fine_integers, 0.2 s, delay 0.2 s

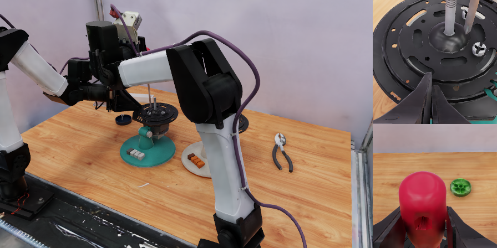R 346 66 313, 99 -13 -1, -13 -99 0, 28. L 360 122 146, 38 -92 -13, -92 -38 -2, 0. Camera -369 -308 585, 81 28 -52, 33 -94 1
34557,6585,31313,21685,-1430,21450,2833,36029,12227,14584,15986,-10894,14217,0

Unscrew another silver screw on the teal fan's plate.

34190,6534,31267,21572,-1574,21285,0,36029,12237,14591,16000,-10885,14207,0
